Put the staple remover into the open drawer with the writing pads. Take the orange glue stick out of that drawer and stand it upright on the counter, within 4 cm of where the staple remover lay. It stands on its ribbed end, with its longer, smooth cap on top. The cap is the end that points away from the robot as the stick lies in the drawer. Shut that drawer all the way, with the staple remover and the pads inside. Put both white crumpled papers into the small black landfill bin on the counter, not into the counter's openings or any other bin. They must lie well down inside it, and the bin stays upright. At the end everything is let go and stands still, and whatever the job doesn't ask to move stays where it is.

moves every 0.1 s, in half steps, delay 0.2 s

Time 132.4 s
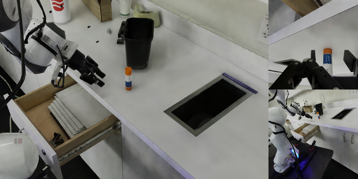C541 R469700491570571496498508600053e412577403

R410500415490482541491
R410500413492482541493
R432498431494484530500
R434498430494484530492
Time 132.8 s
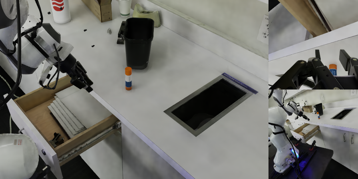C541 R457701482556582496490512599041e415570395

R427502430495482534492
R420506425496482538494
R417506420496480540493
R416504416498478539493
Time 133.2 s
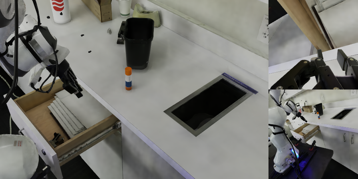C541 R447703475544590496483513598033e417566388

R419504417498480537493
R421504417500478537494
R421506417500478539494
R428506422502480536495
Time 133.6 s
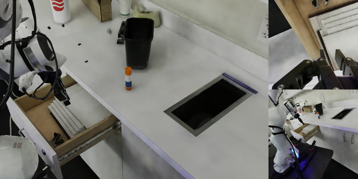C541 R436705466528596497474511596025e418562382

R430508421504478536495
R428510422504478536494
R435510426505480534494
R437512426507478533494
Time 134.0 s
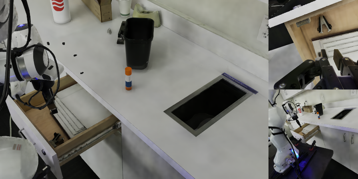C541 R425708456509600497464506593017e418560376

R437516426508478535495
R448514431509480531500
R451520433509480531495
R451528433511478532495
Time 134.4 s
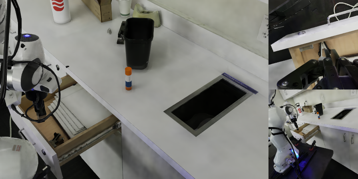C541 R413711447490599498456497590009e418559373

R461524445510480527500
R468540448512480528500
R471552453510480528500
R477554458510482527500
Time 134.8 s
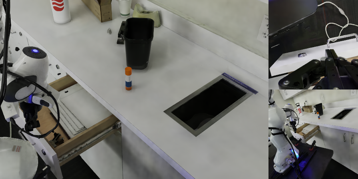C541 R405715440472596500451485586004e416559374

R487560468506486519490
R495556485503490514497
R497552495502492510497
R498546498502494508500
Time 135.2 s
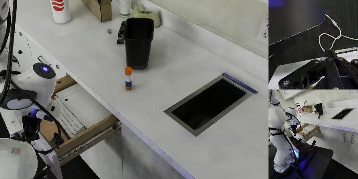C541 R401722434461592502448475582002e417561380

R498540498501494506500
R497534497501496504500
R499528496503496503500
R499526494
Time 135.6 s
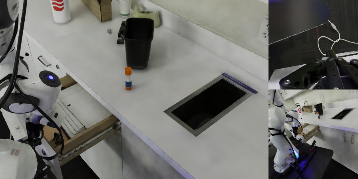C541 R401728434457590502447473580000e418565388

R503524493503496503500
R503524493
R505518495
R503512495
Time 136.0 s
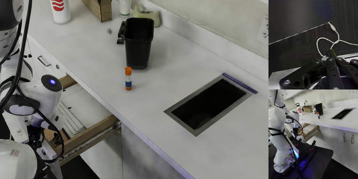C541 R400731434456590502447472580000e419568391

R503506493
R503504493
R505502493
R505502493
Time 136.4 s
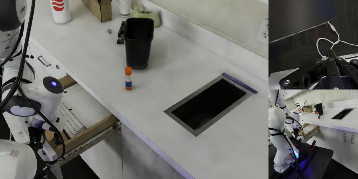C541 R400733434455589502446472579000e419569393

R505500493
R503500493
R501500494
R499498494
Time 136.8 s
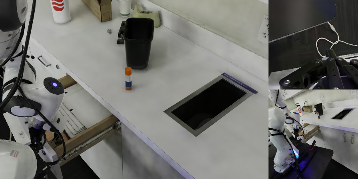C541 R401733434455589502446471579000e420569394

R499498494
R499498496
hold
hold
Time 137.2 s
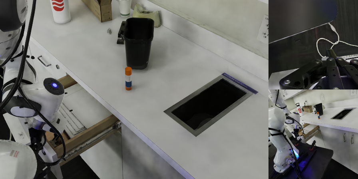C541 R400734433455589502446471579000e420569394

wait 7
R517498515
R533498528
R557502545502498491500
R573508562503498485500
R568510559501500484500
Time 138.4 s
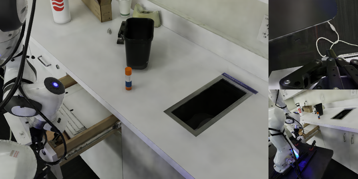C541 R402733435456590503445471578000e420569393

R576516567501500477500
R586520577502500473500
R584522574503500475500
R587530579504500472500
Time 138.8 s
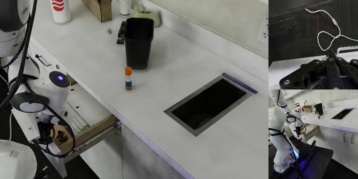C541 R410732440461592503442473577000e421569393

R586538577504500471500
R579540573504500472500
R584546576504500471500
R586550577506500470500
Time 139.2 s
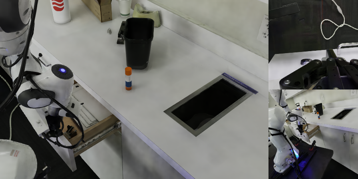C541 R419733449471595506439476576000e421571396

R579552571504500472500
R576562567505502468500
R571570564505502464500
R574578566504502462500
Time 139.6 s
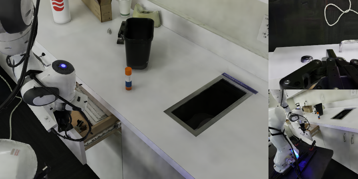C541 R429734457482598511437480575000e421573399

R576584569504500462500
R568584561501500469500
R500500500500500500500
R500500500500500500500
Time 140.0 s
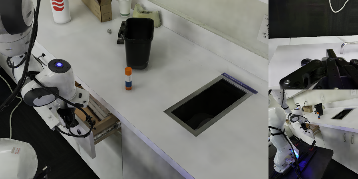C541 R435735462493599515435484574000e420576402

R490494492
R495492497
R500496498
hold
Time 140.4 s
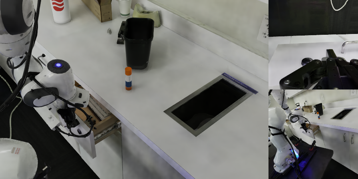C541 R436735463494599516435484574000e420576403

hold
hold
hold
hold
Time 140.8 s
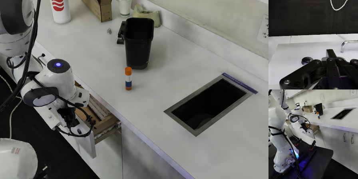C541 R436735463494599516435484574000e420576402

hold
hold
hold
hold
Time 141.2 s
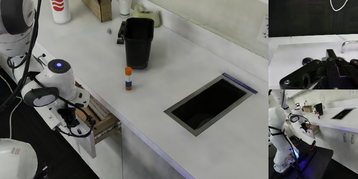C541 R436735462493599515435484575000e420576402

hold
R516502515504500489500
R531504530509500477500
R551510548515502464500
R564522560519502457500
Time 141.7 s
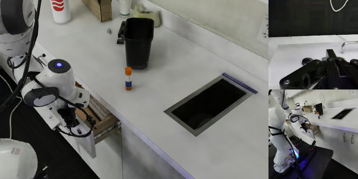C541 R437734463494599516435484574000e420576402

R574536570521504455500
R586546577521506457500
R591556581518508461500
R595564582515508466500
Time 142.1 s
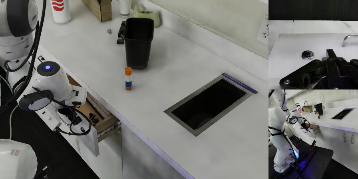C541 R442735468511597524432490573000e421580406

R593568580512508469500
R590570577510506471500
R589566573509504474500
R585560570509504474500
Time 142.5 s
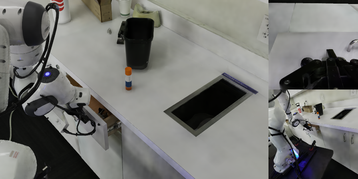C541 R451741476523593528433493574000e424591414

R572550560507502476500e465588545
R563540554507502478500e459578538
R553532548506500480500
R544526542504500483500
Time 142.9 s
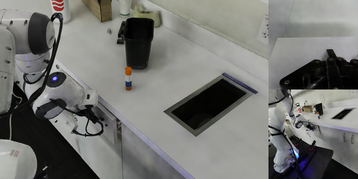C541 R460748483529591530435496576000e423601420

R539522537503500487500
R532518532504500489500
R531516528504500491500
R531512528502500491500
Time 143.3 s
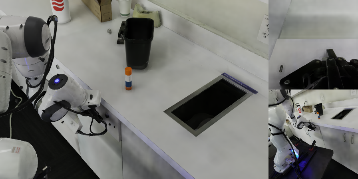C541 R465751487534589531435498576000e420606423

R531512528502500491500e480532511
R533510528502500491500
R531510528502500491500
R525510523503500493500
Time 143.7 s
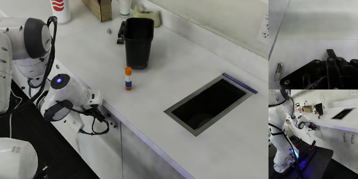C541 R467752489534589531435498576000e420607423

R525508523502500491500
R525506523502500491500
R525506523504500491500
R525506523504500491500
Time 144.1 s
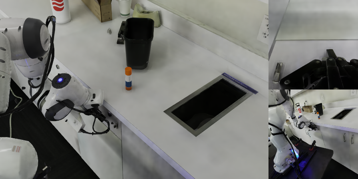C541 R467752489534589531435498576000e419608423

R527506523504500491500
R527504523504500491500
R527502521504500491500
R527500521504500491500
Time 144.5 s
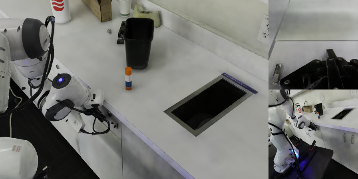C541 R467753489534589530435499576000e418608423

R527500521504500491500
R527500521504500491500
R504498501504500491523
R482498481504500491523
R464496467504500491521
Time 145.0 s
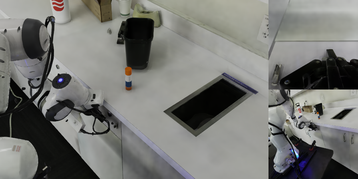C541 R467753489534589530435499576001e418609424

R444488449503500493540
R433480437501500496540
R434470432501500496540
R451468445499498496540e461458482
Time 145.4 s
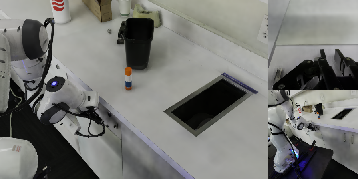C541 R462753487536588532435499576028e417608423

R451434445500498498540e445428465
R451402443499498496537
R460412449500500498527
R468436458498500500518
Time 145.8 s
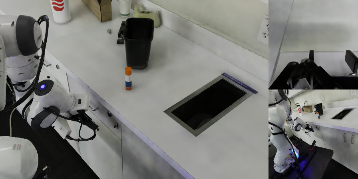C541 R455749481537587533435499576066e413604422

R484464463496502501508
R497484468
R502492473
R499494476
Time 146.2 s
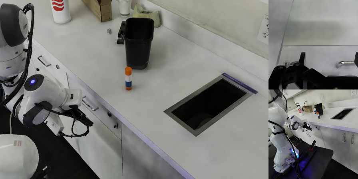C541 R451741478537587534434498575088e408596417

R494494483
R494494489
R495494497
R500496500
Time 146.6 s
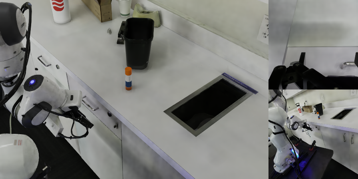C541 R451740475537587532436499577088e407595416

hold
R504500501
hold
hold
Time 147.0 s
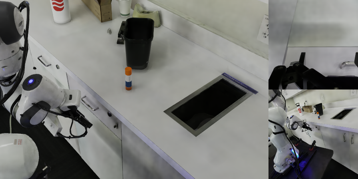C541 R450739475537587532435500576088e406594416

hold
hold
hold
hold
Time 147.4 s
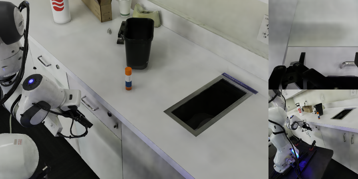C541 R451739475537587532435500576088e406594416

hold
hold
hold
hold
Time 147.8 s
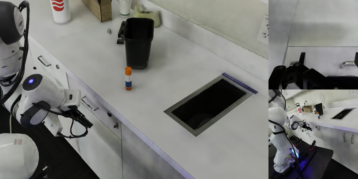C541 R451739475537587532435500576088e407594416

hold
R498502502
R497502503
R498502502
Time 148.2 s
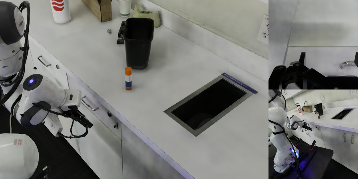C541 R451739475537587532435500576088e407594416

done
